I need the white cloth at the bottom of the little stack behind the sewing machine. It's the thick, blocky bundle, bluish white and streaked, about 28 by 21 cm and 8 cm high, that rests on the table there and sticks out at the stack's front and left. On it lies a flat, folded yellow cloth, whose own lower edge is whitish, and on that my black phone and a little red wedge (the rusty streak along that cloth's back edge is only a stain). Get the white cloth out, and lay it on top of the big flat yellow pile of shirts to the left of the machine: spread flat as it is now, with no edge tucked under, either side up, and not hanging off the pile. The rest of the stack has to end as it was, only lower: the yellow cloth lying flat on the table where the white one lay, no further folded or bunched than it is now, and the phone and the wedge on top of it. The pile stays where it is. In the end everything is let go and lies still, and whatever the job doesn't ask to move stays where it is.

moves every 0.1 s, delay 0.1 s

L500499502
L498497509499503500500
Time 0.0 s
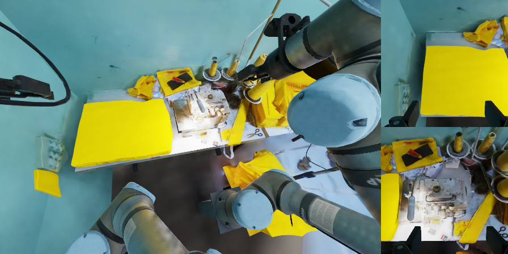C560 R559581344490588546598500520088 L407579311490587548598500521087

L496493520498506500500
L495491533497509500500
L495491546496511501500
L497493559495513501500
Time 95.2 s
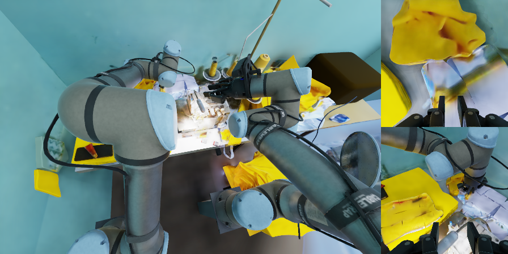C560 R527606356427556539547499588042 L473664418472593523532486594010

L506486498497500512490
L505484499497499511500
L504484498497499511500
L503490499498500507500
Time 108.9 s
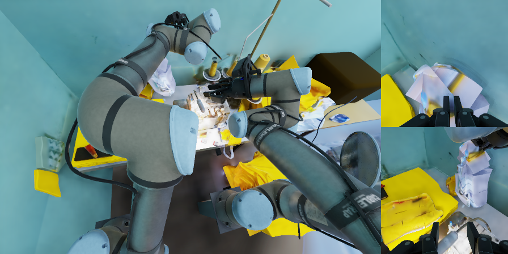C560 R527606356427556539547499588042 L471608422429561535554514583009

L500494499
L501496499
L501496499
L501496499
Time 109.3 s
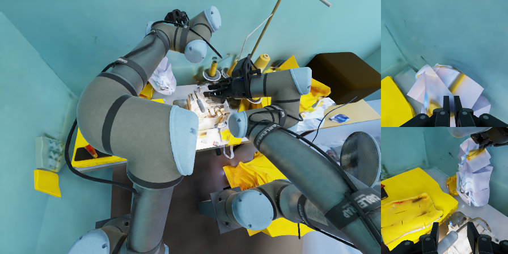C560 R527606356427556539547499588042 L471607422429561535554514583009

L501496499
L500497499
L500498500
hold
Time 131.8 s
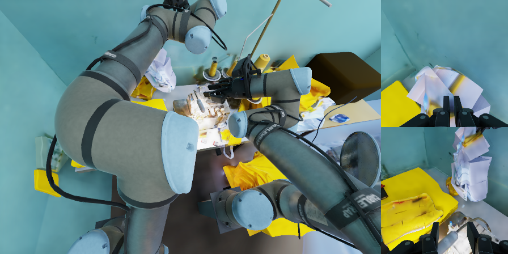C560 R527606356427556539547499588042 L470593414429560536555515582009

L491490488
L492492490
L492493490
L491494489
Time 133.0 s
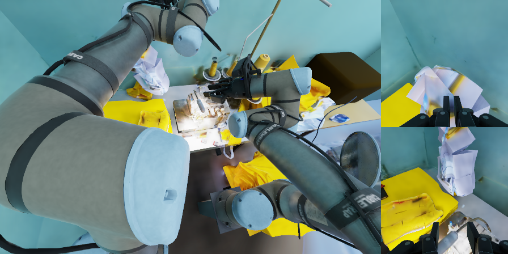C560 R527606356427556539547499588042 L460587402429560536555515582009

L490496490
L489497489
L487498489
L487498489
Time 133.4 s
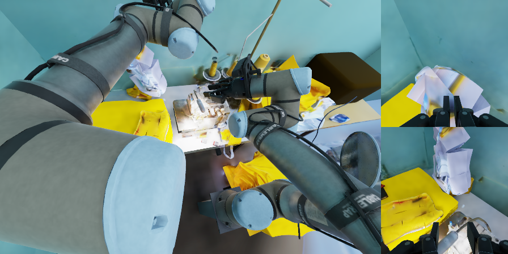C560 R527606356427556539547499588042 L457586398429560536555515582009

L487498489
L491498491
L491499492
L490499492
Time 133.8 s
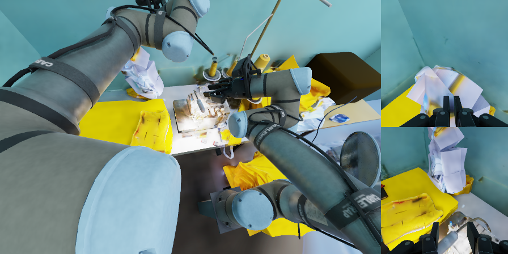C560 R527606356427556539547499588042 L453586395429560536555515582009

L487499489
L487499489
L487500489
L490500492
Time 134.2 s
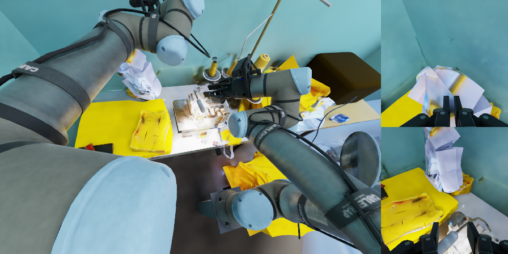C560 R527606356427556539547499588042 L448586391429560536555515582009

L490500492
L489499491
L486499489
L487499489
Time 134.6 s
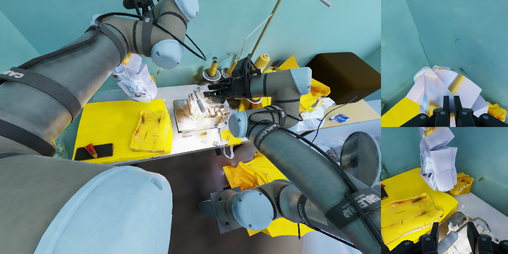C560 R527606356427556539547499588042 L444586388429560536555515582009

L487500490
L491500492
L490500492
L489501492
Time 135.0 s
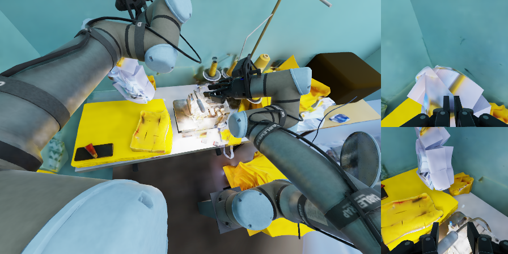C560 R527606356427556539547499588042 L441586385429560536555515582009

L486501490
L487501490
L488501490
L488502491
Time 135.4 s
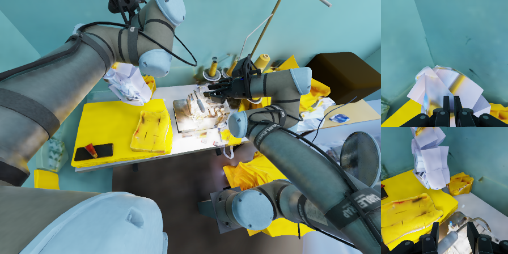C560 R527606356427556539547499588042 L436587381429560536555515582009

L487503491
L487504491
L488503492
L492502494
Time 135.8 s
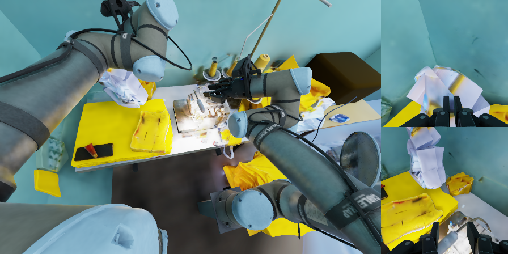C560 R527606356427556539547499588042 L432589378429560536555515582009

L493502495
L493503495
L492503495
L493503496
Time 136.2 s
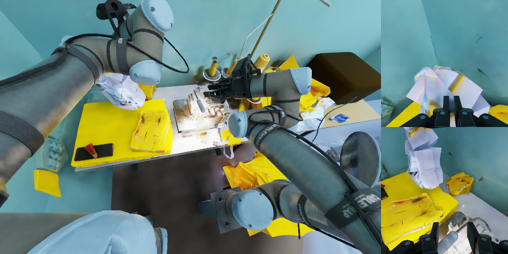C560 R527606356427556539547499588042 L429590376429560536555515582009

L494503496
L494503496
L495502497
L495501497
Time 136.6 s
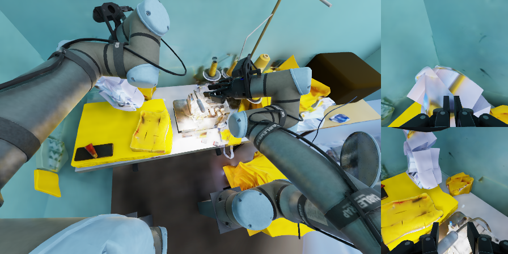C560 R527606356427556539547499588042 L427591375429560536555515582009

L496501498
L496502497
L496502498
L496502497
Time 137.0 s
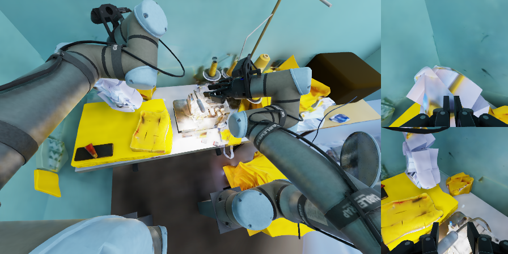C560 R527606356427556539547499588042 L426592374429560536555515582009

L497500498
L497501498
L497500499
L497501498
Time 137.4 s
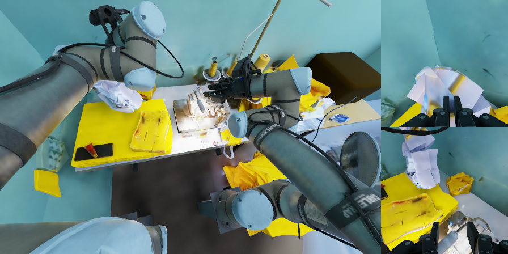C560 R527606356427556539547499588042 L425592374429560536555515582009

L498500498
L498501498
L498501499
L497501498
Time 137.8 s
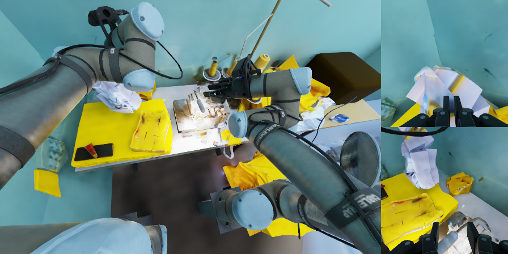C560 R527606356427556539547499588042 L424593373429560536555515582009

L497500498
L497500498
L498501499
L498501499
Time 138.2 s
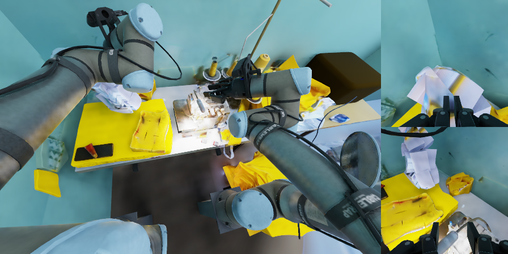C560 R527606356427556539547499588042 L423593373429560536555515582009

hold
hold
hold
hold
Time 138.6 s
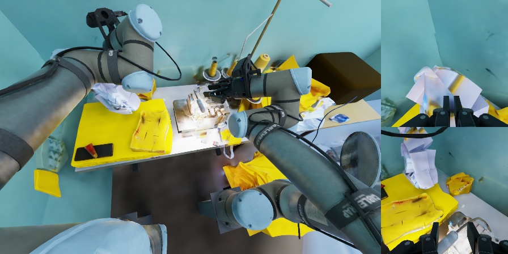C560 R527606356427556539547499588042 L423593373429560536555515582009

hold
hold
hold
hold
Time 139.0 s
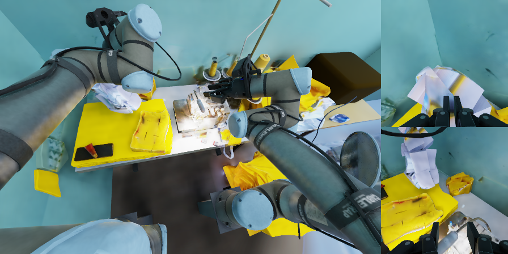C560 R527606356427556539547499588042 L423593373429560536555515582009

hold
hold
hold
hold
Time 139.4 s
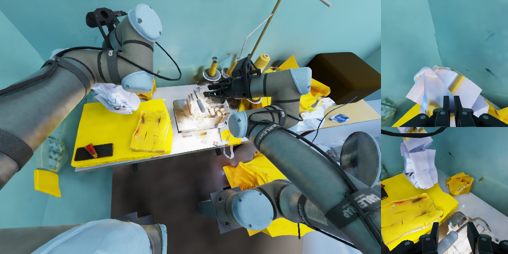C560 R527606356427556539547499588042 L423593373429560536555515582009

hold
hold
hold
hold
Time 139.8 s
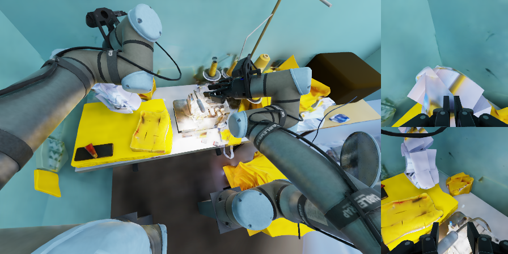C560 R527606356427556539547499588042 L423593373429560536555515582009

hold
hold
hold
hold
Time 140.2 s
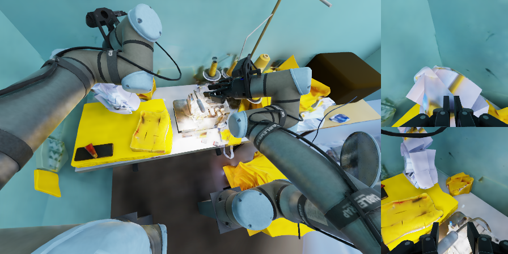C560 R527606356427556539547499588042 L423593373429560536555515582009

hold
hold
hold
hold
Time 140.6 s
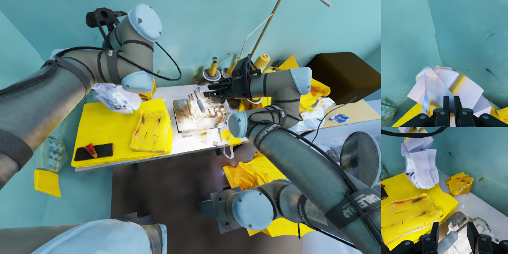C560 R527606356427556539547499588042 L423593373429560536555515582009

hold
hold
hold
hold
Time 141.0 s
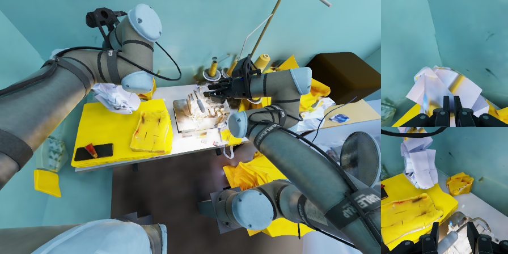C560 R527606356427556539547499588042 L423593373429560536555515582009

hold
hold
hold
hold
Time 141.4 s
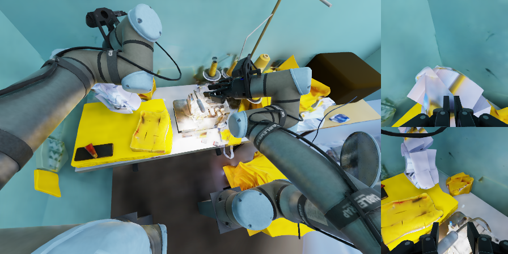C560 R527606356427556539547499588042 L423593373429560536555515582009

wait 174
L499501500503495499491
L499502500504489498491
L499503500505484497491
L500503501504484497491
L499504501505484497491
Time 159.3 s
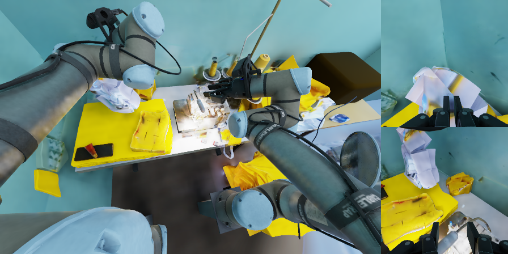C560 R527606356427556539547499588042 L422594373426561528541508591009

L499503501505484498491
L499503500505484498491
L500503500504484498491
L500504501504485497491
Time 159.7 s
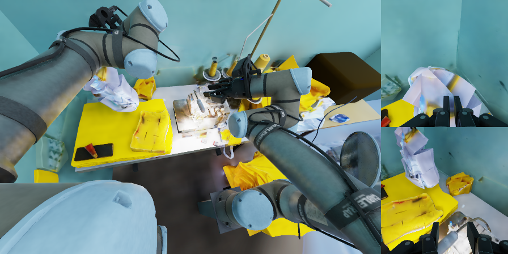C560 R527606356427556539547499588042 L422595373423562516521501598009

L500504501505484497491
L499504501505484497491
L499504500505484497491
L499504500504485497491
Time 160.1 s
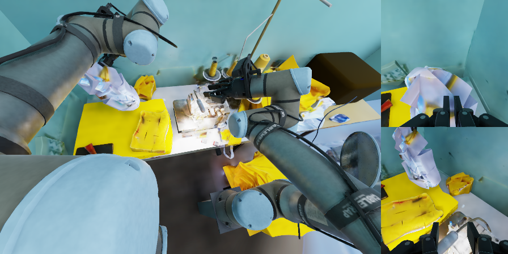C560 R527606356427556539547499588042 L422596373423564504501495600009

L499504500504484497491
L499504500504484497491
L499504500505484498491
L499504500505484498491
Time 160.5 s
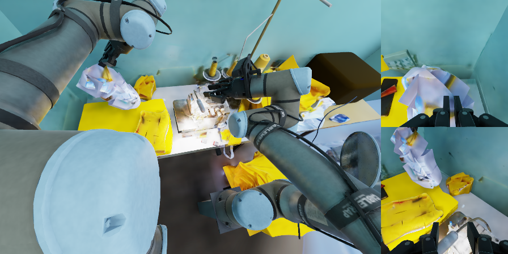C560 R527606356427556539547499588042 L421597373426567493481489598009

L499504500504484497491
L499508498505490495491
L498513496506496494491
L498516494506500494491
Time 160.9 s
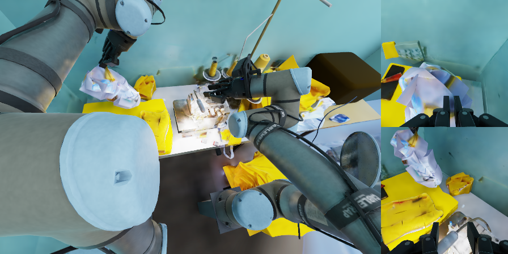C560 R527606356427556539547499588042 L421600372431571487467484593009

L498510495504500496491
L499510494504501496491
L499512494505501496491
L499515492506502494491
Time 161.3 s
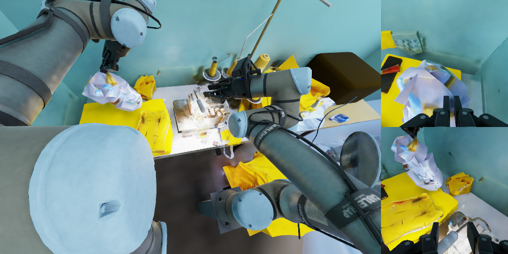C560 R527606356427556539547499588042 L420604370435576493466480592009

L499515493505502494491
L499513491505501495491
L499512490504499497491
L499513488504499498491
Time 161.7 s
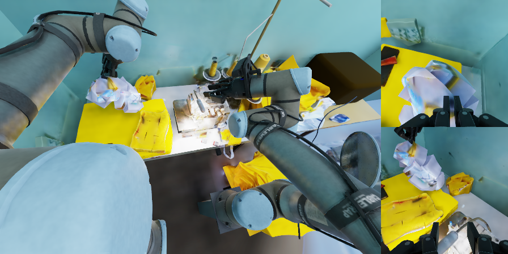C560 R527606356427556539547499588042 L420609367440580499466476591009

L499512489504499498491
L499511488504498499491
L499509487503496500491
L499510486502495501491
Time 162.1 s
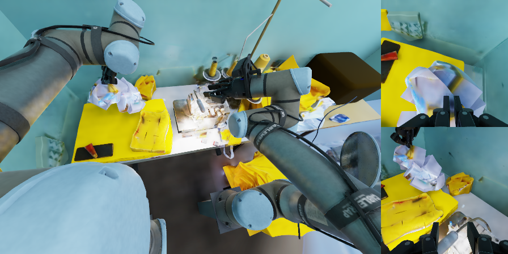C560 R527606356427556539547499588042 L420613363441581501463472589009

L498509486502495501491
L498509486502496501491
L498509486502496501491
L499509486502496502491
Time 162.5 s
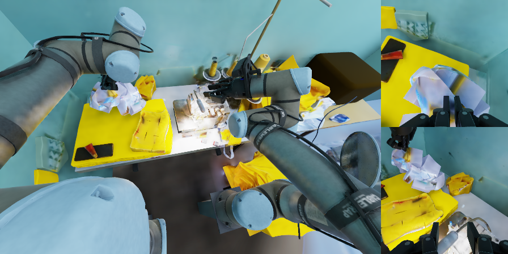C560 R527606356427556539547499588042 L419616358440580500459469586009

L499509486502495502491
L499509486502495501491
L499510486502495501491
L498510486502496501491
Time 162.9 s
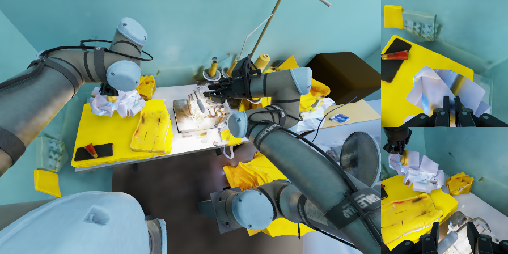C560 R527606356427556539547499588042 L419619353438579498454466582009

L498509486502496502491
L496509488501496501491
L493510489500495501491
L491511491499495500491
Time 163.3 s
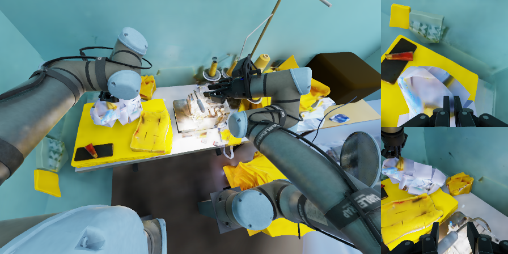C560 R527606356427556539547499588042 L417623349437578496451464579009

L491510491499496500491
L490511492498496500491
L490511493498496500491
L489511494497496500491
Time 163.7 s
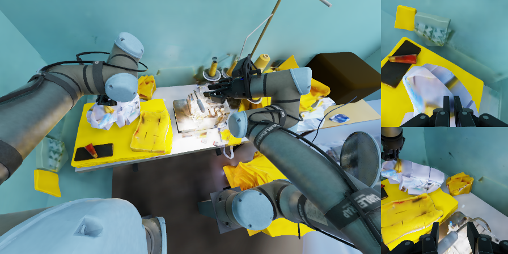C560 R527606356427556539547499588042 L414626346438578492446465577009

L489511493497496500491
L488512493497496500491
L488512493498496500491
L488512493498496500491
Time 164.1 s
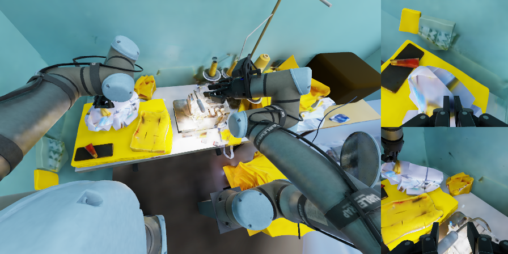C560 R527606356427556539547499588042 L410630344438577487443467575009

L489511493498496501491
L488511494498499500491
L487511495
L486510496499503499491
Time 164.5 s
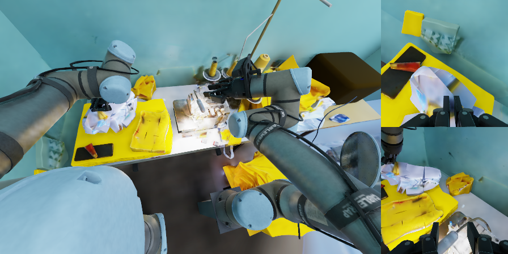C560 R527606356427556539547499588042 L405633342438577484441469575009

L486507497500508499491
L486506498501513498491
L490504499501511498491
L490504499501510498491
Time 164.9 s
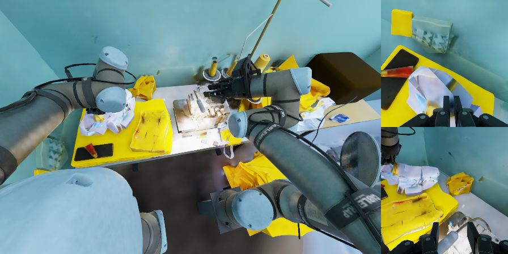C560 R527606356427556539547499588042 L400635341438578492450469581009

L488504499502512498491
L489504498501510498491
L490504499501510498491
L489505500501512498491
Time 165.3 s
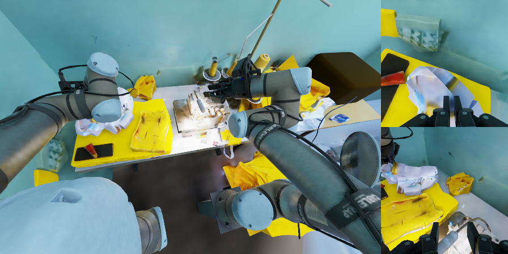C560 R527606356427556539547499588042 L397637341440580501459468586009

L489504499502511499491
L489504499501511499491
L488504499501512498491
L490504499501510498491
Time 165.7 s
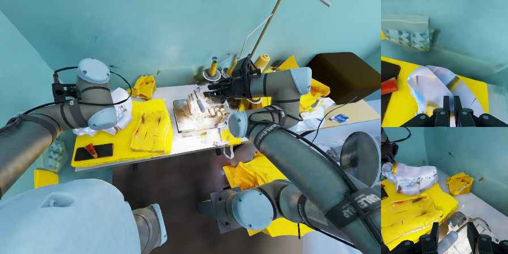C560 R527606356427556539547499588042 L392638341442581512473467591009

L490504499502510498491
L489505499502512498491
L489504499501511498491
L490504499501510498491
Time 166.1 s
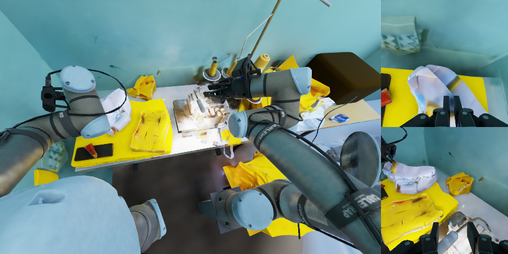C560 R527606356427556539547499588042 L388639341447582522485465593009

L490504499501511498491
L489504499501511499491
L492504499501510499491
L492506498502510498491
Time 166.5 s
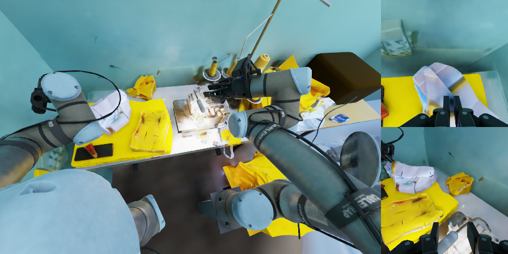C560 R527606356427556539547499588042 L385640341451582529496464593009

L493506497502510498491
L496506497505506497491
L500507496507503496491
L500508495508501495491
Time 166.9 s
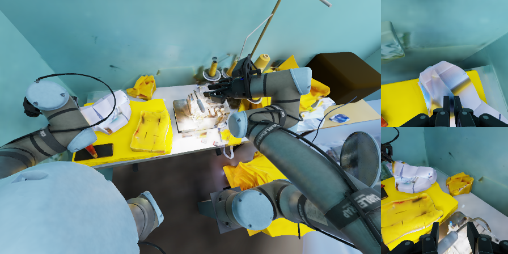C560 R527606356427556539547499588042 L383642340457582539503459591009

L501506496506501497491
L501505497505501497491
L502505497505501497491
L502506497505501497491
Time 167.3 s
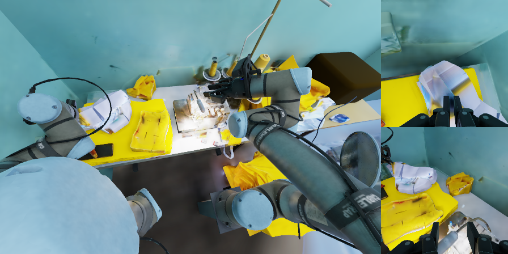C560 R527606356427556539547499588042 L383644339461580545503452587009

L502505497504501497491
L502505497504501498491
L502504497503501498491
L502504497503500498491
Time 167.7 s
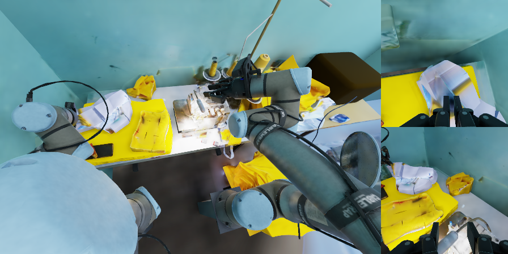C560 R527606356427556539547499588042 L383645338463578550502447585009

L502504498502500498491
L502504498503500498491
L502504498503501498491
L501504498502501498491
